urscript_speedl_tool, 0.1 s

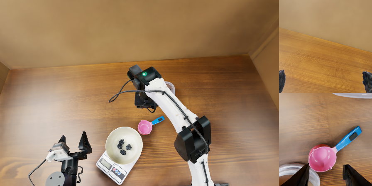R 29 713 307, 6 100 1, 100 -5 -6, 36. L -274 670 156, -10 8 99, 96 -25 12, 88. Camera 865, -1 88 47, 100 1 0

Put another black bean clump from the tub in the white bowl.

speedl(in_tool([0.093, 0.063, 0.040, -0.02, 0.04, 0.03]), a=5) # right
rq_move(149) # right
speedl(in_tool([0.000, 0.000, 0.000, 0.00, 0.00, 0.00]), a=5) # left
rq_move(0) # left
